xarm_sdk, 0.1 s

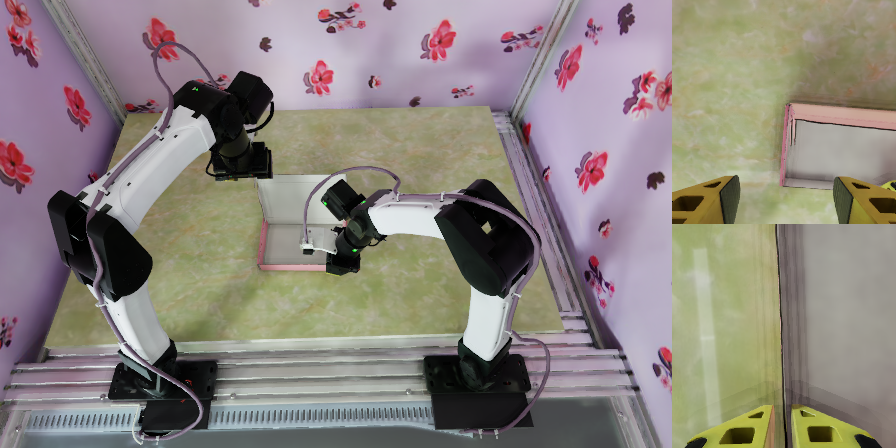R 240 -23 26, -2 41 -91, 100 -5 -4, 6. L 350 137 219, 30 1 -95, 4 -100 0, 49. Camera -181 -34 848, 54 0 -84, -2 -100 -1
right.set_servo_cartesian([239.8, -23.2, 26.0, -177.5, -24.0, 86.4])
right.set_gripper_position(59)
left.set_servo_cartesian([350.2, 136.8, 218.6, -180.0, -17.5, 2.0])
left.set_gripper_position(449)

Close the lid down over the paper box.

right.set_servo_cartesian([239.8, -23.2, 25.9, -177.5, -23.9, 86.3])
right.set_gripper_position(62)
left.set_servo_cartesian([349.5, 135.7, 216.7, -179.6, -17.1, 2.2])
left.set_gripper_position(459)
